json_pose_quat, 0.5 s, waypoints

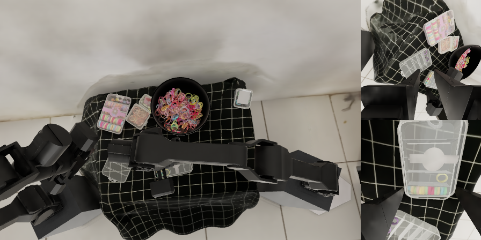R 86 64 24, -4 -1 -100, -99 -13 4, 86. L 118 237 142, 27 -36 -89, 60 -66 45, 24. Camera -2 6 829, 27 -2 -96, -9 -100 0
{"right": {"position": [0.086, 0.064, 0.024], "rotation": [0.016, 0.753, -0.658, -0.010], "gripper": 0.086}, "left": {"position": [0.118, 0.237, 0.142], "rotation": [0.222, 0.910, 0.346, 0.063], "gripper": 0.024}}

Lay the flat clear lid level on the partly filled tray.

{"right": {"position": [0.086, 0.065, 0.035], "rotation": [0.016, 0.753, -0.658, -0.012]}}
